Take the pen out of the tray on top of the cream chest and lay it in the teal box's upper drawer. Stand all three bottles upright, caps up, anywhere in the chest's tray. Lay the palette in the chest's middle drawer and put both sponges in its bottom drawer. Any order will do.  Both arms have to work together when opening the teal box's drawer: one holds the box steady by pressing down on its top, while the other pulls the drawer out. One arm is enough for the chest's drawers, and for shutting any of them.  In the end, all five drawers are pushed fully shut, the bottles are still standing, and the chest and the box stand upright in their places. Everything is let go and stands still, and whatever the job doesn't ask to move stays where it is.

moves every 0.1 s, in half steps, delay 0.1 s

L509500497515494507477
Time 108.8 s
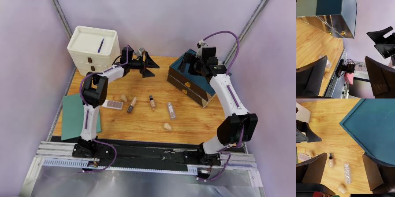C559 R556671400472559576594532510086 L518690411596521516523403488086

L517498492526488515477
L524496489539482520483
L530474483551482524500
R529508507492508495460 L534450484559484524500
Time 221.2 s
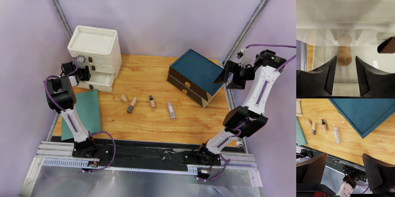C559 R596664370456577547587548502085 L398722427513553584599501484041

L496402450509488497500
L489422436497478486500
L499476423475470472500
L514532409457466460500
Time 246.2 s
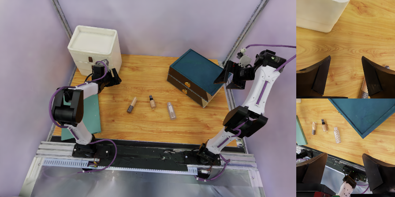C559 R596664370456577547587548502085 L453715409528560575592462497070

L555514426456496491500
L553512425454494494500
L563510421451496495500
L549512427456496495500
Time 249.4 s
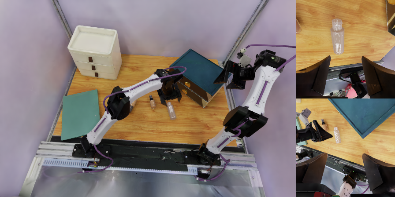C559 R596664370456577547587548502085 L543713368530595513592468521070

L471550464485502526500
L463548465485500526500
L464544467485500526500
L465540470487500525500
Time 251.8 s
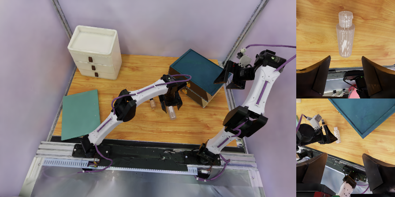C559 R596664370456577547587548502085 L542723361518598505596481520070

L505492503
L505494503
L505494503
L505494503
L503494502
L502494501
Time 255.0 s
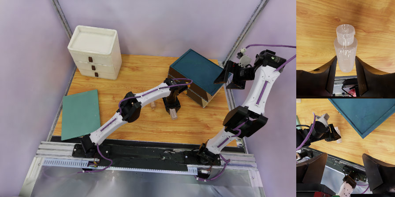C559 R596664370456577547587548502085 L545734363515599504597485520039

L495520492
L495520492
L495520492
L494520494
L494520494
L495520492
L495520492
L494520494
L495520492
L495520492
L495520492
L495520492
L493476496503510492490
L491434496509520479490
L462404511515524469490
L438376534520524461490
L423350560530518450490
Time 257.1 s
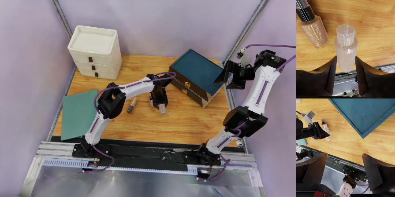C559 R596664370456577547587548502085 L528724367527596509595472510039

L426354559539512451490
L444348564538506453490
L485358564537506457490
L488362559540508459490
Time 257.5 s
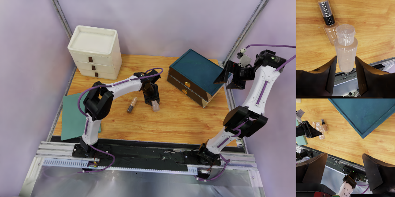C559 R596664370456577547587548502085 L516717372537592516592462507039

L461372549542512461490
L423356560549508460490
L439354561548506462490
L476362556545506467490
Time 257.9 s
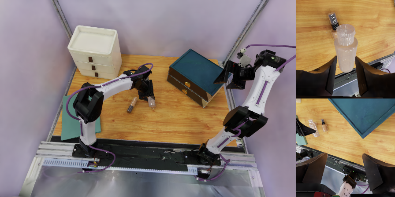C559 R596664370456577547587548502085 L508710376544586524589454501039

L477366550548510467490
L454372546552510471490
L419352560560506470490
L433350559557504470490
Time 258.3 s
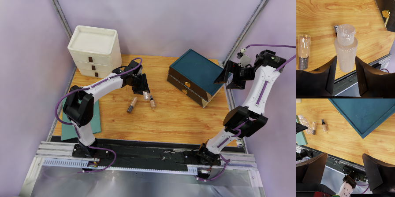C559 R596664370456577547587548502085 L500703382550580534586449495039

L470364547551506473490
L471370541555510478490
L450370541557510482490
L415352557569506485490
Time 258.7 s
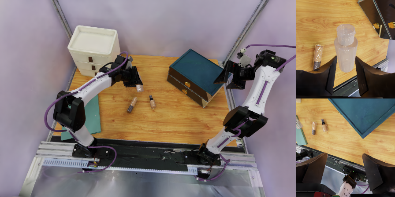C559 R596664370456577547587548502085 L491694388553571547583446488039

L429350554565504485490
L463364538556506484490
L465368532558510487490
L447364537563508491490
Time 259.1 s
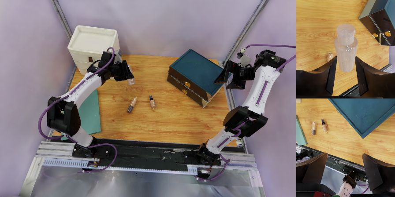C559 R596664370456577547587548502085 L479686395552561559583447482039

L449370534559506493490
L429348544570502495490
L460360529561506494490
L447352535567506500490
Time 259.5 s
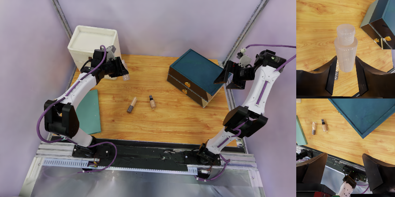C559 R596664370456577547587548502085 L470680401551553568584450476039

L429346540572504503490
L441358533564504503490
L431344537571502508490
L461356520562508504490
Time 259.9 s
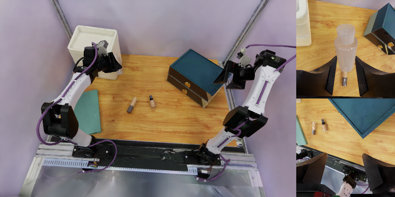C559 R596664370456577547587548502085 L460674406547545576586457472039

L448340526570508509490
L460348517563506505490
L472354510557506504490
L460342517563504510490
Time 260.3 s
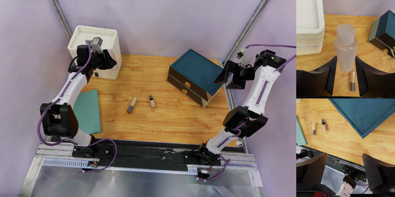C559 R596664370456577547587548502085 L453670410545538581587464468039

L472348510558506509490
L476352508555506507490
L458336518563504512490
L468344513560506510490
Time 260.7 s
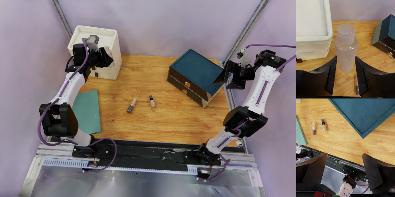C559 R596664370456577547587548502085 L449667413544533583589469466039

L472350510557506508490
L455344518562502514490
L468356513555504514490
L440338526565500521490
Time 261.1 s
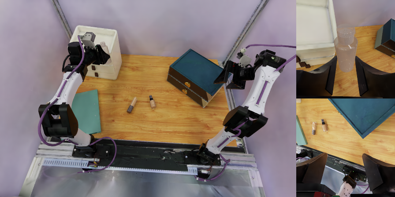C559 R596664370456577547587548502085 L444662415542526587590476463039

L454352520559502516490
L443360525557500518490
L435368527553498517490
L424366532554496520490
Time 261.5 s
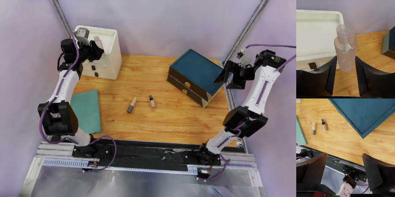C559 R596664370456577547587548502085 L436656420539519590592485464039

L441370521550498518490
L465374506545500515490
L466382509541500514490
L450386522539498513490
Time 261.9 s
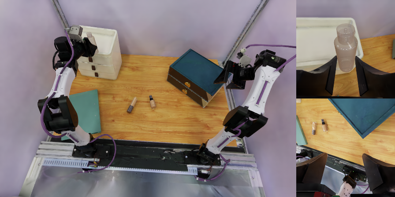C559 R596664370456577547587548502085 L427655425534515593594490468039

L427392536539494513490
L436398525537494512490
L453410532536498511490
L475412543536502511490
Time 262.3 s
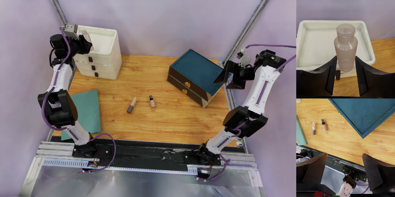C559 R596664370456577547587548502085 L417656431529515595596492472039

L476410559537504512490
L482410546537504512490
L492412538536506511490
L502402527537506512490
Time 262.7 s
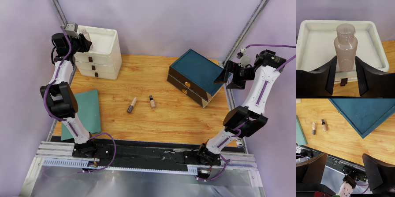C559 R596664370456577547587548502085 L414662440528515595596491473039

L505390529539506513490
L503394525537506512490
L505394522536506511490
L506394516536506511490
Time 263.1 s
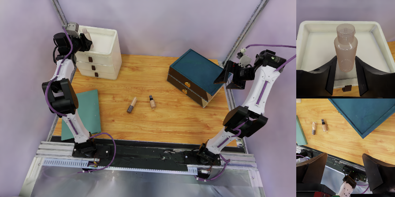C559 R596664370456577547587548502085 L413664445529514595596492472039

L506396513534506510490
L505400510533506512490
L504402512531506511490
L507406512530506510490
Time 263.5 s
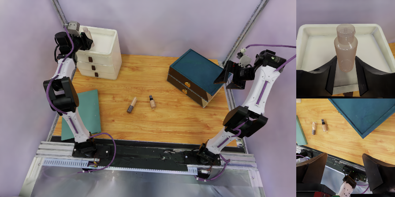C559 R596664370456577547587548502085 L414664448529512595596493471039

L505406508530506510490
L506406502528506508490
L504406498528506508490
L503406495528506508490
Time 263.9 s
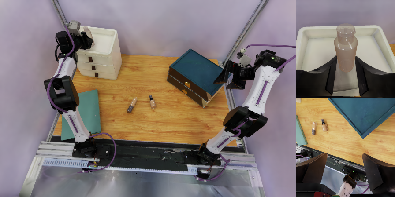C559 R596664370456577547587548502085 L414664450530511595595494471039

L503404495528506508490
L503406495528506508490
L503408495526504507490
L502420494523504508490
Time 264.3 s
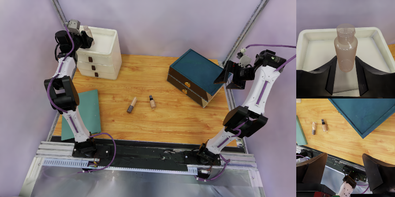C559 R596664370456577547587548502085 L414661450531508595595496469039

L500442493516502505490
L499460490509500504490
L499472490
L501478491
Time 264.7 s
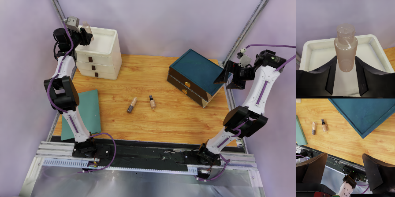C559 R596664370456577547587548502085 L415656451533503594594500467039

L501480491
L500488493
hold
L497510501
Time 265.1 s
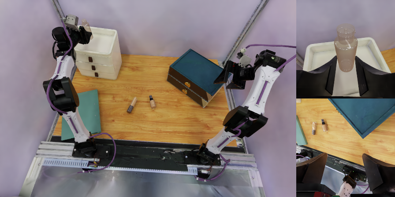C559 R596664370456577547587548502085 L415651450533500594594502467039

L498516503
L498518503
L498518503
L498516503
L498516503
L498516503
L499516502
L501538506
L503558507
L503564507
L500562507
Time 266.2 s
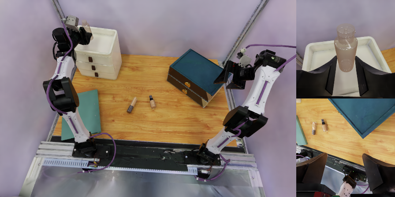C559 R596664370456577547587548502085 L415654449533501594594501467039

L501548510
L501542513
L501544513
L501544513
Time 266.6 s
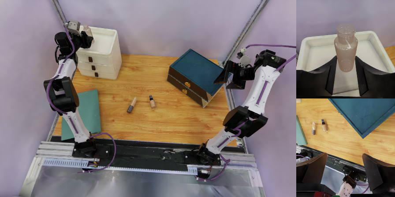C559 R596664370456577547587548502085 L416659449533501594594501467039

L504546512
L502546511
L502546511
L502544511
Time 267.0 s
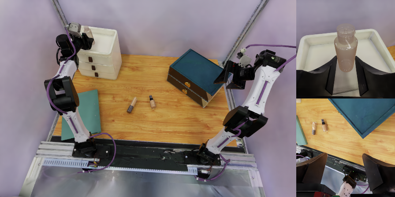C559 R596664370456577547587548502085 L416662449533501594594502467039

L502540511
L502534511
L503532509
L503530509
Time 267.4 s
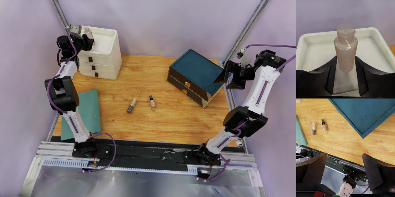C559 R596664370456577547587548502085 L415663449533501594594502467039

L503530509
L503532509
L502530508
L500522504
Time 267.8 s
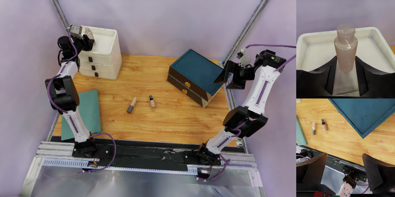C559 R596664370456577547587548502085 L416665450533500594594502467039

L499516502
L499518502
L500516500
L500516500
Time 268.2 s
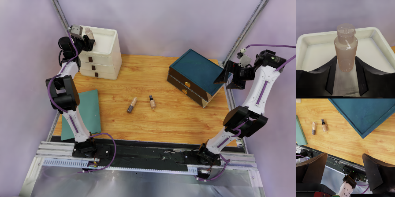C559 R596664370456577547587548502085 L416665450533499595594503467039

L498516499494498498490
L498516499
L498516499
L498516499
L498516499
L498516499
L498516499494500498528
L498516499494500498528
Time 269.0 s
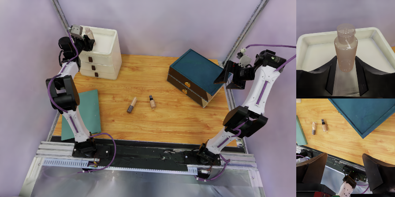C559 R596664370456577547587548502085 L416665450532499595595503468039

L500514500494500498526
L500494500
L502468501511502502500
L502466501511502502500
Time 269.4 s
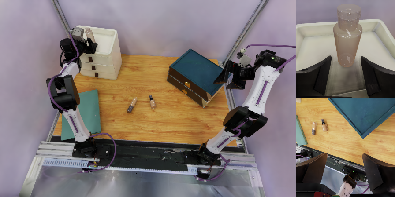C559 R596664370456577547587548502085 L416671450532505595595500468066

L502466501509502501500
L494458472511502502500
L484452444511502502500
L479446425509502501500
L477444407504498498500
L474438400500492496500
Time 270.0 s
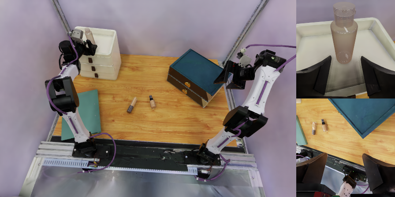C559 R596664370456577547587548502085 L415670445532505595595500468066

L477442395497490493500
L493456419497494493500
L522474433485498486500
L547492442473500475500
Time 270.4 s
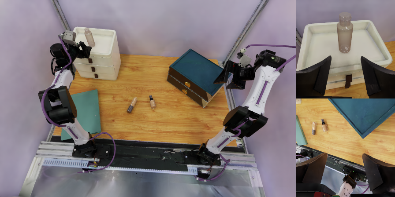C559 R596664370456577547587548502085 L412661432528503596596499472066

L553508451469502475500
L569506449464502472500
L577504450461504472500
L566504457464502474500
